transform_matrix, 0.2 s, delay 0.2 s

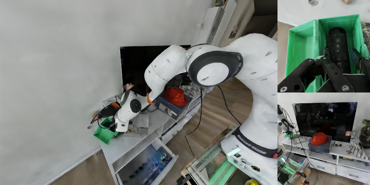R 556 -499 595, 37 -48 -80, -84 -54 -6, 43. Camera 579 -36 1157, -40 -75 -53, -89 45 4
matrix: 0.408 -0.837 0.365 0.556 -0.691 -0.544 -0.476 -0.499 0.597 -0.058 -0.800 0.595; gripper: 0.043

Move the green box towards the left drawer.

matrix: 0.595 -0.614 0.519 0.550 -0.551 -0.781 -0.293 -0.443 0.585 -0.112 -0.803 0.600; gripper: 0.060
